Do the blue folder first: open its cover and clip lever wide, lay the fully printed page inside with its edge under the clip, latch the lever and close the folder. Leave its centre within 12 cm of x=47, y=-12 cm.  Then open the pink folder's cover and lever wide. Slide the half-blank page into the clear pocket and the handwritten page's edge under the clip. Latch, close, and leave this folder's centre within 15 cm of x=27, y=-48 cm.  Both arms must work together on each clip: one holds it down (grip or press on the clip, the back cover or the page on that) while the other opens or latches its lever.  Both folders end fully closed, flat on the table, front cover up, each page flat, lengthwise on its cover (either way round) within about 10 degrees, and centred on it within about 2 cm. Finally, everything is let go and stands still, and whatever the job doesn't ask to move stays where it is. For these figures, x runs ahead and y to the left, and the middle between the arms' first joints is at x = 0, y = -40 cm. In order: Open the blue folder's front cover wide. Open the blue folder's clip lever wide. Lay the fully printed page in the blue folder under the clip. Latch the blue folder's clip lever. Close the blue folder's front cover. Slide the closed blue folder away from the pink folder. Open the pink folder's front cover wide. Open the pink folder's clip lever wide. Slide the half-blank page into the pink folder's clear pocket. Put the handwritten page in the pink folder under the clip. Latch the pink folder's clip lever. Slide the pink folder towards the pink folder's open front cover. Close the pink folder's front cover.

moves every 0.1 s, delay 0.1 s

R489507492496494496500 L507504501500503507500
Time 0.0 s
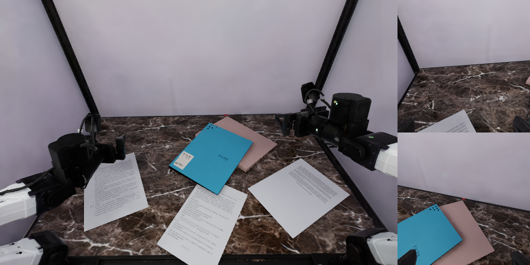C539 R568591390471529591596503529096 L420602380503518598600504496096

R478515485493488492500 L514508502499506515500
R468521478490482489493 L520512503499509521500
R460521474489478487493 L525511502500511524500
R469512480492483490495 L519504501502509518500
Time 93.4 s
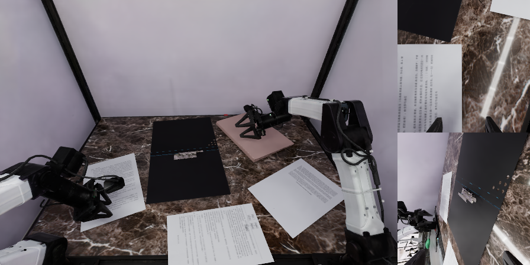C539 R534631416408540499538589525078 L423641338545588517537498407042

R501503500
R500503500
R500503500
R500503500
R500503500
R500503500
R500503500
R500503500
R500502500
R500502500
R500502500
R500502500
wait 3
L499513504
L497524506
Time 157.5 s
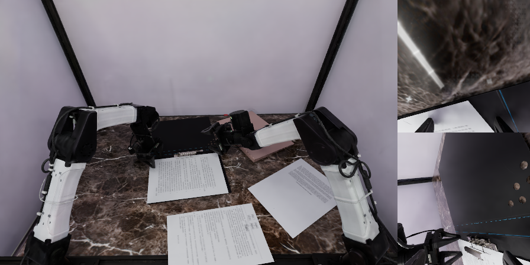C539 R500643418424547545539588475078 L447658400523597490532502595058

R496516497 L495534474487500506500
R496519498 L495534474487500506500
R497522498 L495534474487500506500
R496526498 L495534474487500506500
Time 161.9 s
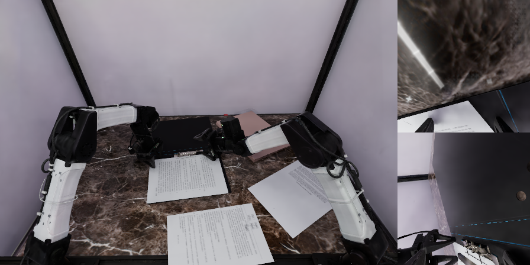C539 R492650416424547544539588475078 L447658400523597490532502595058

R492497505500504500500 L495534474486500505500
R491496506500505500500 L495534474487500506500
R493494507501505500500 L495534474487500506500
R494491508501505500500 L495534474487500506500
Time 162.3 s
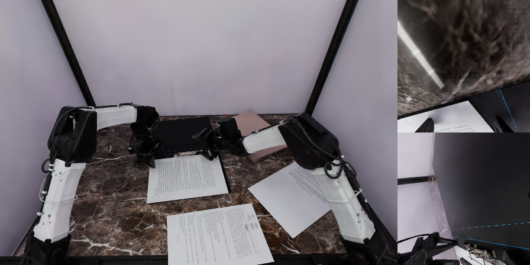C539 R490650417425547546539588473078 L448658400523597490532502595058

R493489507501505501500 L495534474486500506500
R492486506502504501500 L495534473486500506500
R490483504502502502500 L495533473486500506500
R488481503503501503500 L495533473486500506500
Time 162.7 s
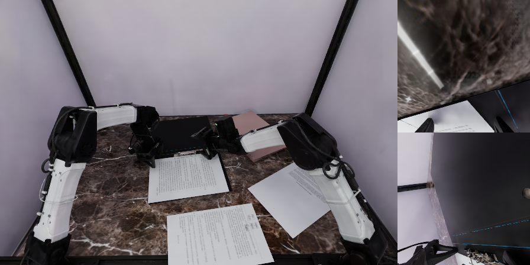C539 R489650419429550550540587470078 L448658400523597491532502595058

R486478503503500503500 L495534473486500506500
R484475502504499504500 L495533473486500506500
R482473501504499504500 L495533473486500506500
R481471500504498505500 L495533473486500506500
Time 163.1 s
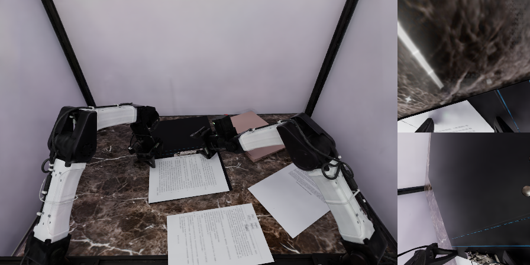C539 R488650420431553550541585467078 L448658400523597491532501595058

R480471500504499505500 L495533473486500506500
R479471500505499505500 L495533473486500506500
R479472500505499505500 L495533473486500506500
R479472499505499505500 L495534473486500506500
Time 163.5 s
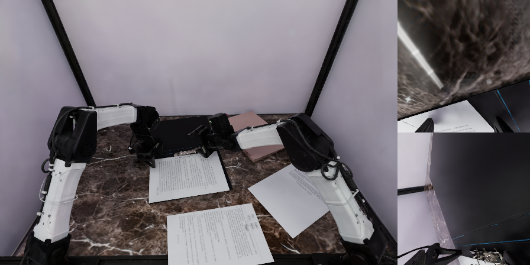C539 R486648419432554550542584466078 L448658400523597491532501595058

R478472499504499505500 L495533473486500506500
R478471500504499505500 L495533473486500506500
R475470499505498506500 L495533473486500506500
R473468497505497507500 L495534472486500506500
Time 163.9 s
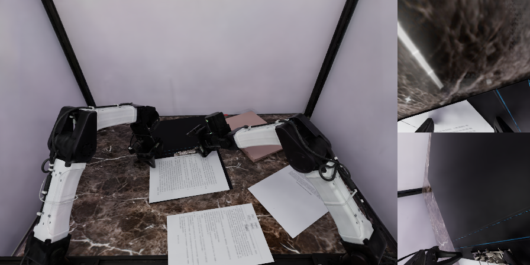C539 R485648420435556551543583464078 L448658400523597491532501595059

R470467495505496507500 L495534472486500506500
R467466493505495508500 L495534472486500505500
R468466493505494509500 L495533472486500505500
R466466491505494510500 L496534472486501505500
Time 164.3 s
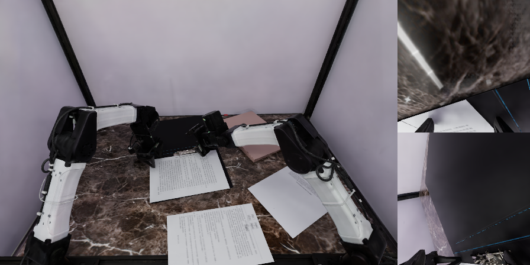C539 R484648421438559552545581463078 L447658400523597491531501595059

R464465489505493510500 L496534472486501505500
R464465488505493510500 L497534472486501505500
R462465487505493510500 L497533471486501505500
R460464486505492511500 L497534471486501505500
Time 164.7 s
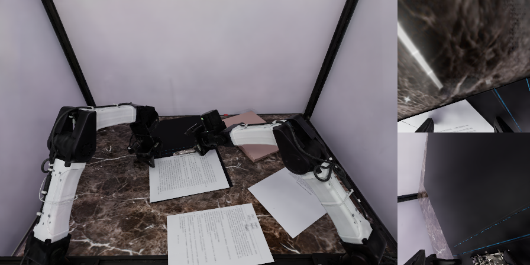C539 R483648422440560553546580461078 L447658401522597491531501595059

R459464485505492511500 L497534471486501505500
R460464485505491512500 L498533471486501505500
R461464484505491513500 L499533471486501505500
R462464484505491513500 L499534471486501505500
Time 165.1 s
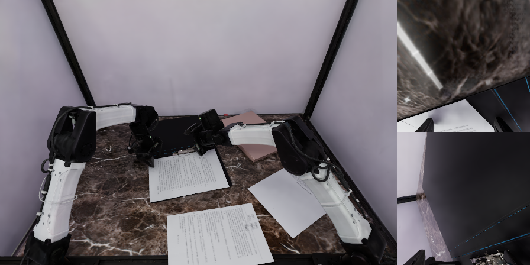C539 R483648422442561553547579461078 L446658401522597491531502595059

R462464484505491513500 L499534471486501505500
R462464484505491513500 L499534471486501505500
R462464484505491513500 L499533471486501505500
R462464484505491513500 L499533471486501505500
R462464484505491513500 L500533471486501505500
R471466486506489514500 L499534471486501505500
R479468488506487515500 L500533471486501505500
R486471490507486515500 L500533471486501505500
R491472490506485515500 L500533471486501504500
R495472490506485513500 L500534471486501504500
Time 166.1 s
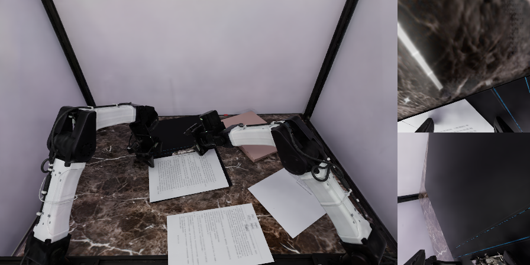C539 R482648423439558553545581463078 L446658401522597491531502595059

R498473491505487511500 L500533471486501504500
R501473493505489509500 L500534471486501504500
R503470496506490508500 L500533471486501504500
R505471498506492507500 L500533471486501504500
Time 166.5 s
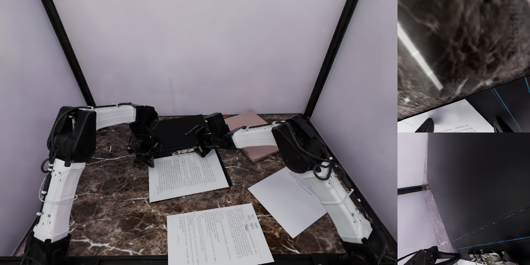C539 R483650421431554548542584466078 L446658401522597491531502595059

R507472499506493506500 L500534471486501504500
R509472500506494505500 L500534471486501504500
R507472500506494505500 L500534471486501504500
R507472501505495504500 L500534471486501504500
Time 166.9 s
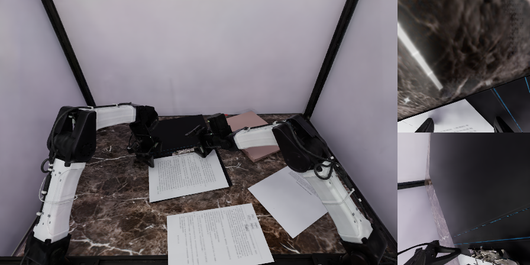C539 R483649421428552546541586469078 L446658401522597491531502595059

R506472502505496504500 L500533471486501504500
R506472502505497503500 L500533471486501504500
R506472502505497503500 L500534471486501504500
R506472503505498503500 L500533471486501504500
